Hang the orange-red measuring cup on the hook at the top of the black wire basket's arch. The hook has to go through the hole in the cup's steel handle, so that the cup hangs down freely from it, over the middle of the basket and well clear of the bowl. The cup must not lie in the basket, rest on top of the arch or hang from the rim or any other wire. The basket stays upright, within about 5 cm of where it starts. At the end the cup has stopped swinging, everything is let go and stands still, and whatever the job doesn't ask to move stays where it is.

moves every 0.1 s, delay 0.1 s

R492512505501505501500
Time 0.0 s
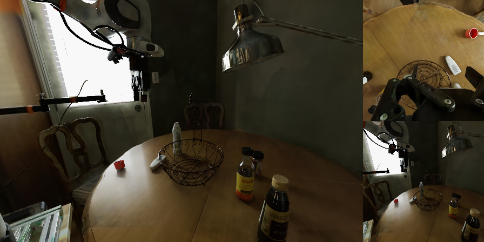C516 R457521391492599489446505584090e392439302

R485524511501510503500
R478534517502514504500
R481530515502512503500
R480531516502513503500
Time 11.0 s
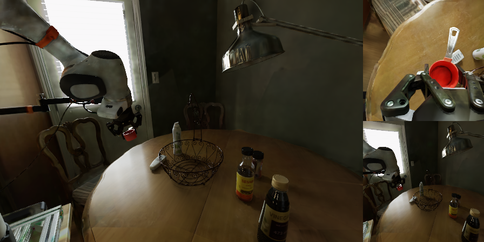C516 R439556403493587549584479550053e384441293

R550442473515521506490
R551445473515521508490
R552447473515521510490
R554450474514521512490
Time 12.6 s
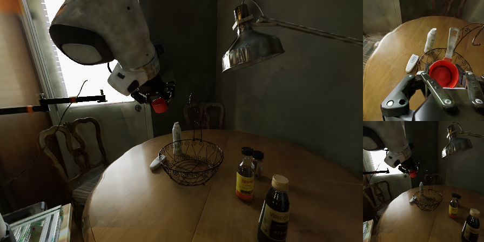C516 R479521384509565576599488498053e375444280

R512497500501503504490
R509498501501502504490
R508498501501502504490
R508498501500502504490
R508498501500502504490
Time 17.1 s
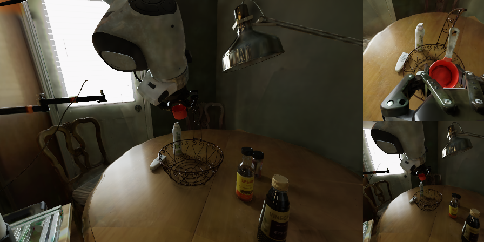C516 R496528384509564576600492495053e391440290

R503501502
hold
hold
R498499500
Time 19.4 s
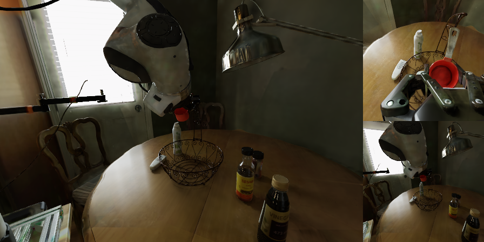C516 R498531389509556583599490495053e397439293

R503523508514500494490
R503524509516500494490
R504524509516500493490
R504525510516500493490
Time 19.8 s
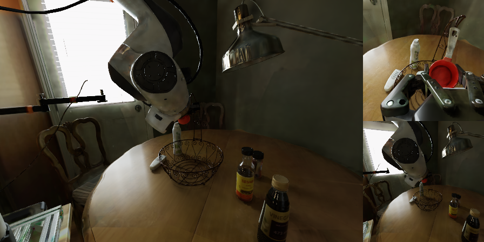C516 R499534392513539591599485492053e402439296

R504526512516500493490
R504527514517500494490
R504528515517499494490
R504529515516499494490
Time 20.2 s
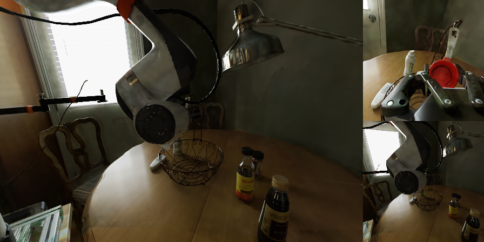C516 R500536396516517597597479488053e411441302

R503527511510500496490
R504524511509500497490
R504519511509499497490
R504516511510499497490
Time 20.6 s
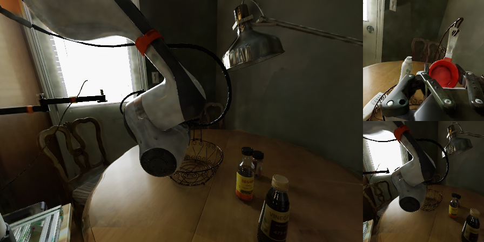C516 R501540399517501599596475484053e421444310

R504517508506499498490
R503518509505499499490
R502517510506498499490
R502516511508498499490
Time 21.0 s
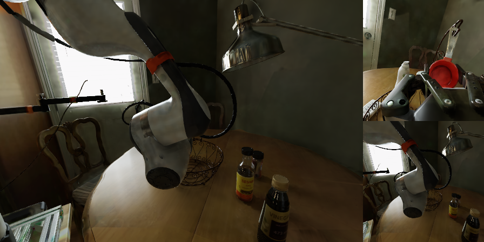C516 R502540401517490598594473481053e427447316

R502517511508499499490
R501518510505499500490
R500518508
R499515506
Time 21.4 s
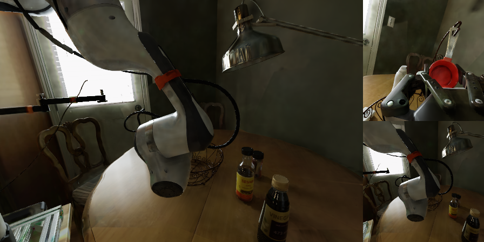C516 R503541403517481597593472478053e432451320

R499512505
R498510504
R498511504498499502490
R498511503498499502490
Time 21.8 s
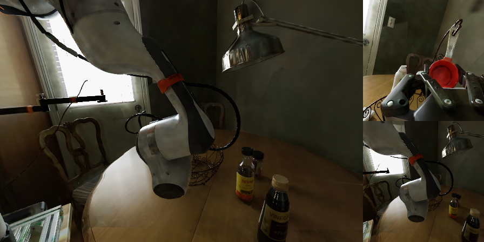C516 R503542404516481597593472479053e434452321

R499509502
R500507502
R500504501
hold
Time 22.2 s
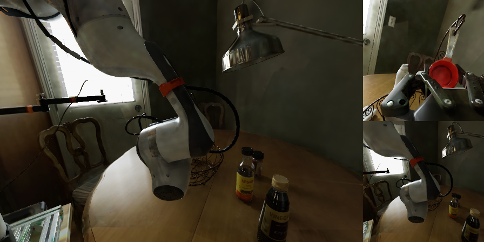C516 R503544404516481597594473479053e435452322

hold
hold
hold
hold
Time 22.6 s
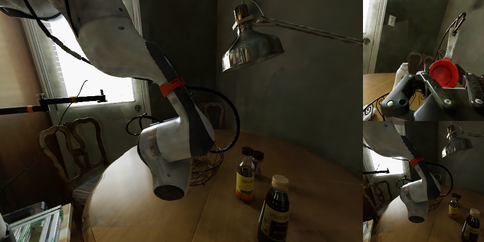C516 R503545404516482597594473479053e435453322

hold
R498499499500499500518
R498499499500499500518
R498499499500499500536
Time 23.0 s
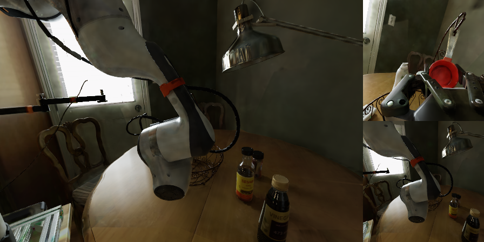C516 R503545405516482597594473479055e435453322

R499498499500499500531
R499498497500500500522
R500498496500500500512
R498500486
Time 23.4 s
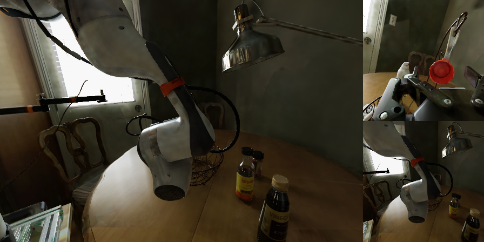C516 R503545404515483597594472480088e435453322

R496502477
R495494468
R493485463
R491474464503501500500
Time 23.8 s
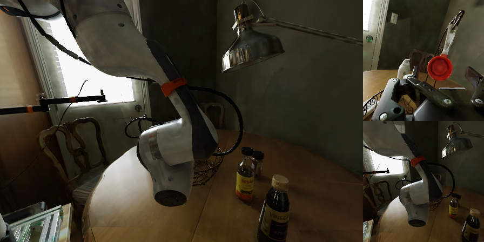C516 R503547399515485598594472482090e435452320

R489467467504501501500
R489471477504501501500
R490479486504500501500
R491488493503500501500
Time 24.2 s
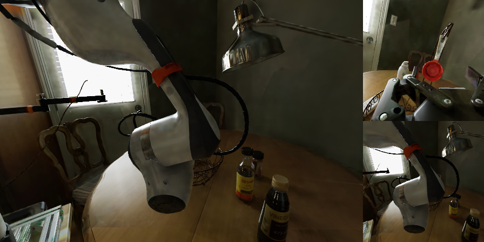C516 R503541391515484598594472481090e431449314

R492494496
R494497497
R494497497
R495496497
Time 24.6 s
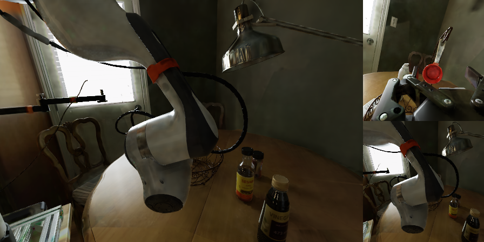C516 R501539390515484598594472481090e430448313

R497495498
R498495499
R499497500
hold
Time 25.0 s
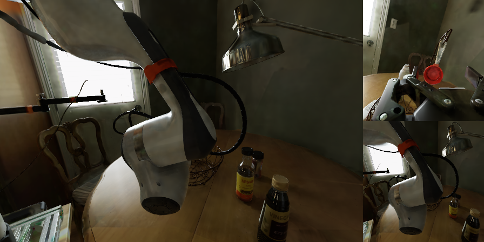C516 R500538390516483597594473480090e429447313

hold
hold
hold
hold
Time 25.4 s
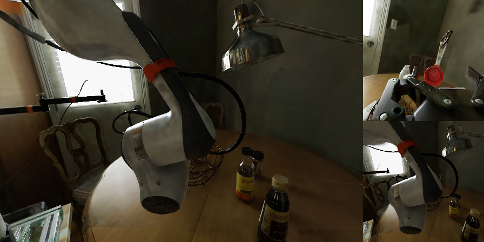C516 R500538390515482597594473480090e429447313

hold
hold
hold
hold
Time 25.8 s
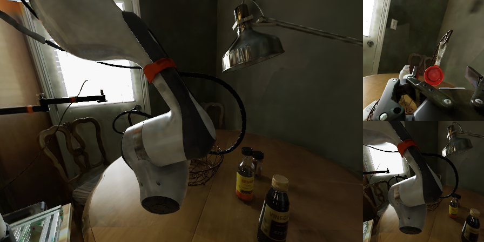C516 R500538390515482597594473480090e429447313

hold
hold
hold
hold
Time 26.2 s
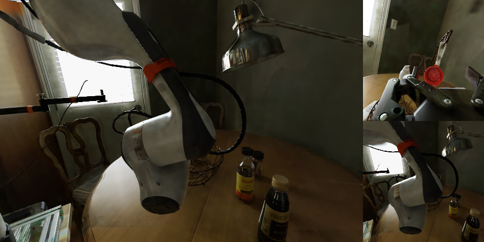C516 R500538390515482597594473480090e429447313

hold
hold
hold
